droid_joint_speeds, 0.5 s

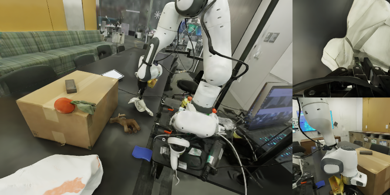R joints -14 26 -5 -145 8 172 -25, 408 -157 142, -1 -1 -100, 3 100 -1, 13. Camera 205 647 678, 16 -83 -53, -95 -28 16

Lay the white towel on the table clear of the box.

[-0.05, 0.23, 0.05, 0.10, -0.02, 0.13, 0.01, 1.00]
